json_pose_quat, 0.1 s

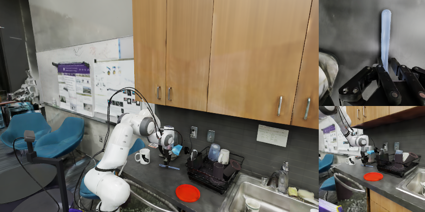R 615 -144 15, -2 1 -100, -100 6 2, 27. Camera -590 -442 794, 93 29 -22, 29 -96 0
{"arm": {"position": [0.615, -0.144, 0.015], "rotation": [0.002, 0.687, -0.727, -0.009], "gripper": 0.027}}

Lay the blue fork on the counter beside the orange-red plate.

{"arm": {"position": [0.622, -0.146, 0.008], "rotation": [0.003, 0.687, -0.727, 0.000], "gripper": 0.000}}
